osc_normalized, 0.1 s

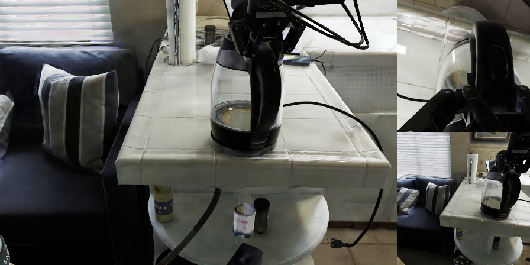R 456 -304 516, 10 7 -99, -64 77 0, 38. Camera -187 -509 753, 77 41 -49, 47 -88 0

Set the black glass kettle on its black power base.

[0.003, -0.003, 0.002, 0.004, -0.008, 0.002, -0.37]
